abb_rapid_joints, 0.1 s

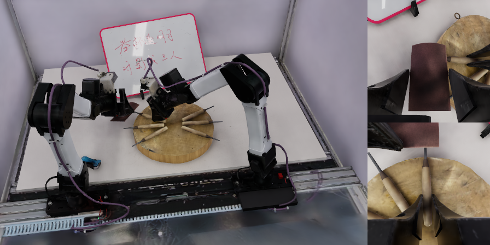R joints 43 106 61 4 -11 -10, 323 32 63, 41 64 -65, 84 -54 0, 15. L joints -13 87 34 22 24 -7, 352 148 88, 67 -58 -46, -48 -82 31, 66. Camera -739 62 1041, 72 -10 -69, -13 -99 0
T_ROB_R: MoveAbsJ [42.7,106.1,60.8,3.9,-10.6,-9.9], vmax, fine, tool0;
T_ROB_R: g_MoveTo 15.2;
T_ROB_L: MoveAbsJ [-13.2,86.6,34.2,22.2,23.9,-6.9], vmax, fine, tool0;
T_ROB_L: g_MoveTo 66.2;

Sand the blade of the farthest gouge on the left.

T_ROB_R: MoveAbsJ [42.9,107.5,60.0,0.8,-10.6,-9.7], vmax, fine, tool0;
T_ROB_R: g_MoveTo 0.0;
T_ROB_L: MoveAbsJ [-13.5,87.0,33.6,21.9,24.0,-7.0], vmax, fine, tool0;
T_ROB_L: g_MoveTo 46.3;
